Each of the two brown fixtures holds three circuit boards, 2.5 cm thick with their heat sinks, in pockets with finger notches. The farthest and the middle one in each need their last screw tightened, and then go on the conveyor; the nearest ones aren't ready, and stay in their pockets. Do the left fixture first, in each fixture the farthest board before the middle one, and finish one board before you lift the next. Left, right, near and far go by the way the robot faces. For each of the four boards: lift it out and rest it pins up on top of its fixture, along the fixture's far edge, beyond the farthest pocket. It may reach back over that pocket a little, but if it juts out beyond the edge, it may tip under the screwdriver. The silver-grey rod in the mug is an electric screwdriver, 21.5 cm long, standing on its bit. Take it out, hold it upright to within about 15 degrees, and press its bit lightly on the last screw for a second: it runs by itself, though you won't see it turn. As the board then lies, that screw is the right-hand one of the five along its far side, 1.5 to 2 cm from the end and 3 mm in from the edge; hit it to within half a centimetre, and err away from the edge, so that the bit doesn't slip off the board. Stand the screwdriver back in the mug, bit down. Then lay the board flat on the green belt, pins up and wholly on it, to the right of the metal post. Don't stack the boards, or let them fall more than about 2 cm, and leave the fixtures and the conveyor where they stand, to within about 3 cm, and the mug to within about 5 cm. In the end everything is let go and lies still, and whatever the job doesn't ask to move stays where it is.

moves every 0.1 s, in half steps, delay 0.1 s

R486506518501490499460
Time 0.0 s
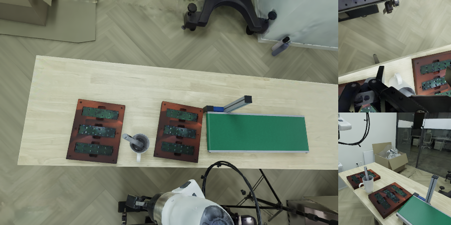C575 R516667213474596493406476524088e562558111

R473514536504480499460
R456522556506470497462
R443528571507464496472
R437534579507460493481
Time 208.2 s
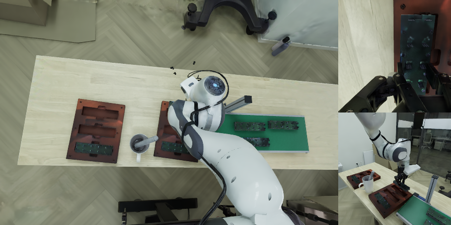C575 R566729304501600502486503401039e562594206

R504512516
R504504510
R503502506
R503502503
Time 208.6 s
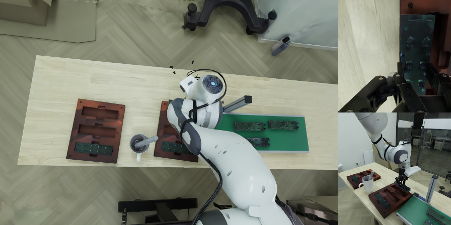C575 R566732306501600502486503401039e562598209

R503504500
hold
hold
R503492500
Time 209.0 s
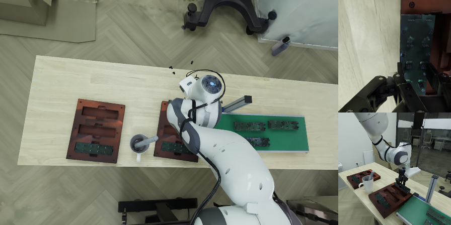C575 R566734306501600502486502401039e562599209

R503490500
R501490499
R499492499
R496494498
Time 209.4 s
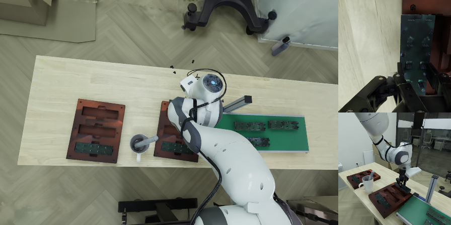C575 R567733306501600501486501401039e562599209

R494496497
R494498497
R497498497
R499498496
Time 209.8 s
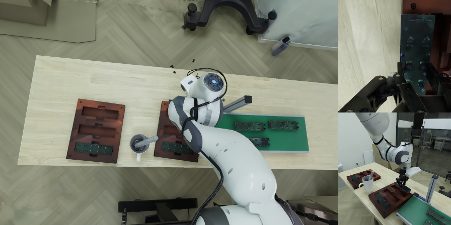C575 R566733306500600501487501401039e563599209

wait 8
R500502494
R499504493
R499508493
R499510493
R500508497
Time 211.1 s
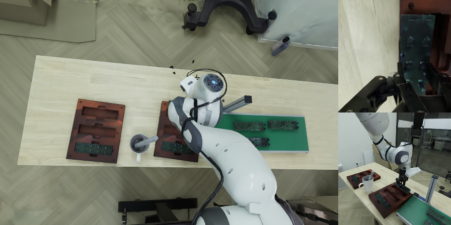C575 R566734305500600500487500401039e563599209

R500508500
R500506503501500499531
R501504504501500499531
R501504504501500499531
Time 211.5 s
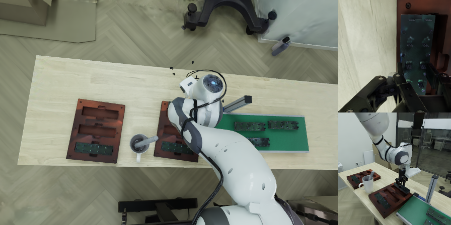C575 R566734304500600499487499401046e563599209

R501506504501500499523
R500506503501500499515
R500508503501500499506
R500506503
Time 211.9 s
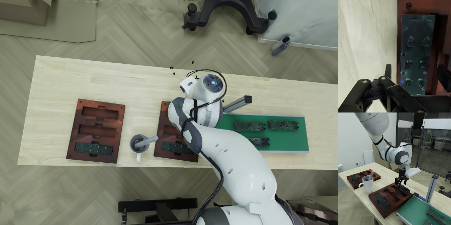C575 R566734305500600500487500401070e563599209

R500506503
R500506503
R500506503
R500506503
R500506503
R500504503
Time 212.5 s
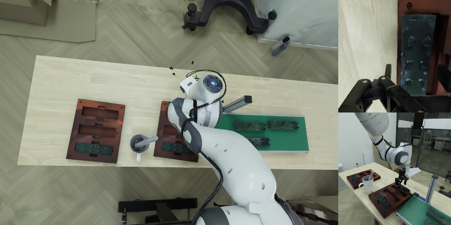C575 R566735305500600500487500401070e563599209

R501472501
R501440501
R496394493499502501500
R488356481497502506500
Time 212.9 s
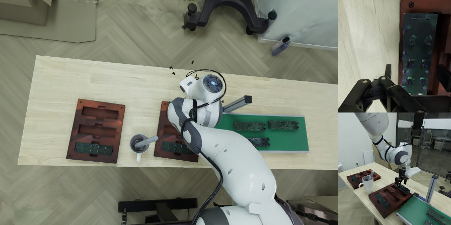C575 R566732306500600501487501401070e563598208

R468356448492502512500
R448370420489502518500
R435402402486502523500
R434426395486500526500
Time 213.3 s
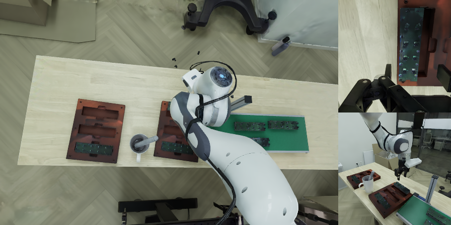C575 R561713303496600501486500401070e563586201

R435438397487498528500
R449452414489498524500
R450450416489498524500
R446446417490498525500
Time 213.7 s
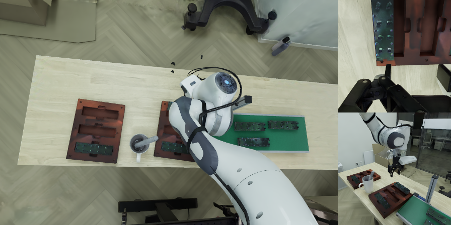C575 R554707292487599496486495401070e563578194

R439440412490498528500
R450444424492496524500
R448440423493496522500
R447440421492496524500
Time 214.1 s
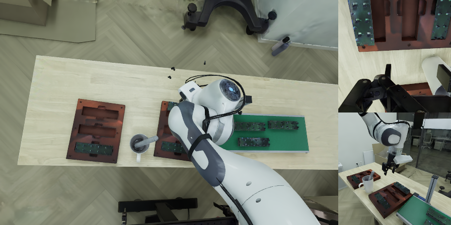C575 R546702283477597493487490401070e564573188

R444440421492498524500
R450444427493498522500
R456448437493498520500
R463452444495496518500
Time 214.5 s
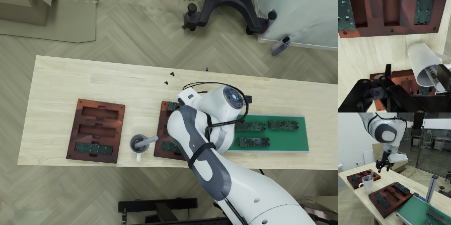C575 R539697275469595490487486402070e563568182

R468456453496496517500
R472460460498496515500
R475464466497498514500
R477466469498498513500
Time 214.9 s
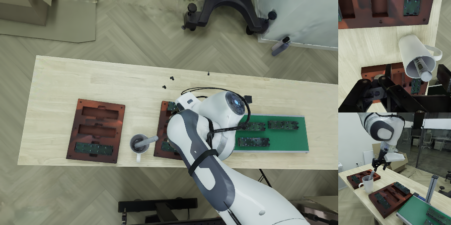C575 R536695270466593489488484402070e563566179

R480468475497498511500
R480468475498496513500
R478466476498496513500
R478466476498496513500
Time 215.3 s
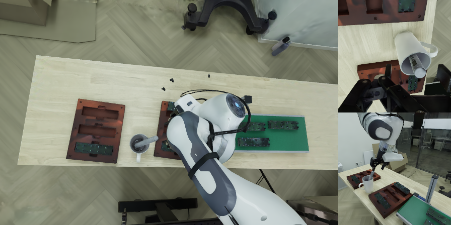C575 R535694268464592488488483402070e562565177

R481468479498498510500
R485470484500498508500
R487472485500498508500
R486474488500498508500
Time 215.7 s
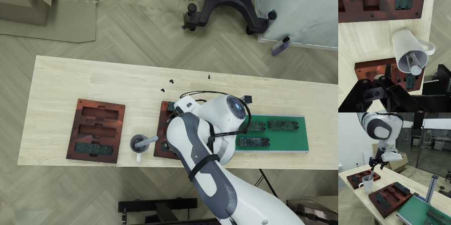C575 R534693267463592488488483402070e562565176

R488476490500498508500
R488476490500498508500
R492478491500498508500
R495484494
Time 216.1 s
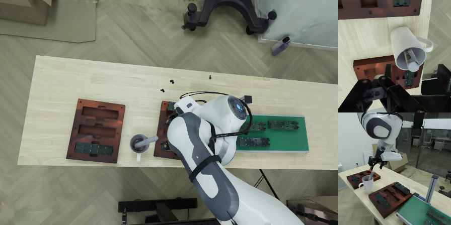C575 R533691266461591488489482402070e562564175

R497492497
hold
hold
hold
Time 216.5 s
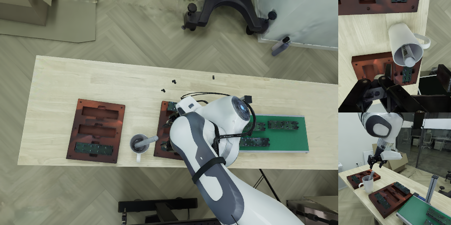C575 R533690265459590487490482402070e562564175

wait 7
R489524499500500497500
R478546496
R469564496
R466576496
R469570499
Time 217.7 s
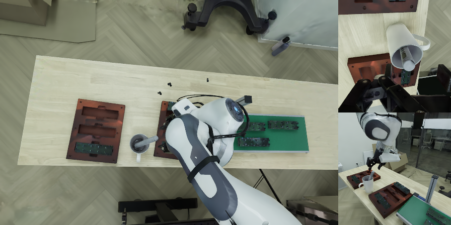C575 R529696263459590486491481402070e562565177

R473562500
R480548502
R484538504
R491524505
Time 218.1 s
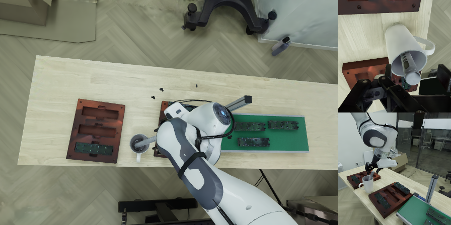C575 R526704262459590485490480403070e562568181

R495514507
R497508508504500496460
R497504508504500496460
R497504506503500497460
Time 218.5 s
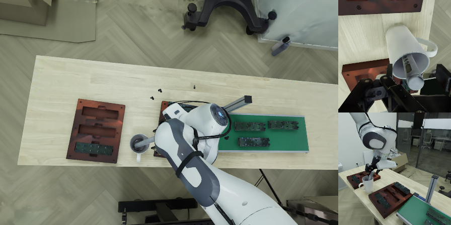C575 R525705263460591486490481402057e562568182

R499504501500500497460
R501504499500500497460
R504502499499500499461
R504502499499500499471
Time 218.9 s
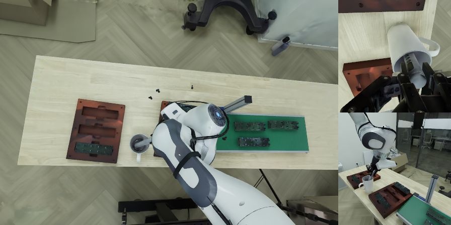C575 R525705263460591487491482402022e562568182

R506502500499500499478
R506502500499500499478
R506502500499500499478
R506500500
R506500500
R504500499
R504500499
R501470499500500494490
R499440499502500490490
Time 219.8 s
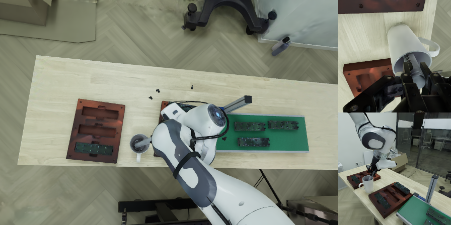C575 R525705263461591487490482402022e561568182

R494392497505500485490
R487350495506500483490
R482320489508500479490
R484356485506500486490
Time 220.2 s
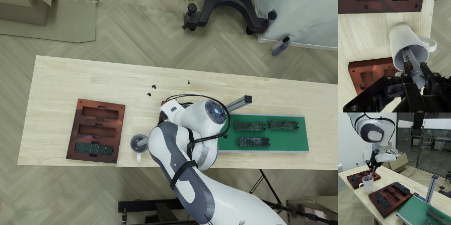C575 R525692265470595489488485402022e559564174

R484356482506500486490
R487358480505500485490
R488348481504500480490
R504358499505500482490
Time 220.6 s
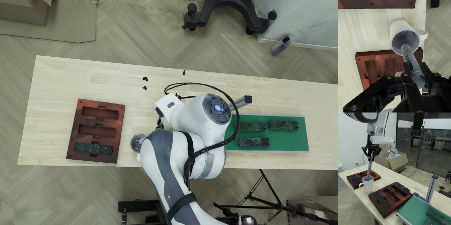C575 R524672264479597493487490401022e556558162

R519376515506500483490
R541428533505500487490
R556472546503500492490
R561502552500500494490
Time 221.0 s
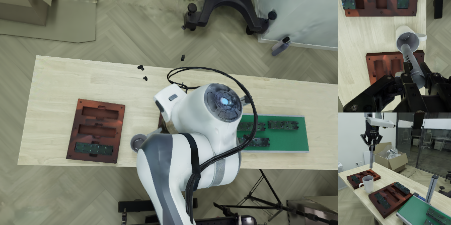C575 R529658268488599498486497401022e556557156

R564518558500498497490
R562522565500498497490
R559522571503496497490
R557520575506496497490
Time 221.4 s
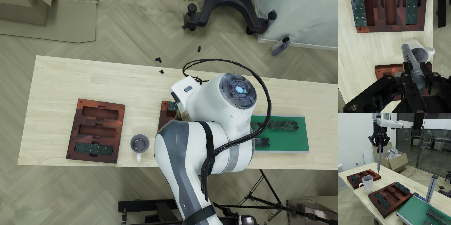C575 R541661274492600498484497401022e558558162

R556520576507494499490
R556518576507494499490
R557518578507494499490
R559520579507496499490
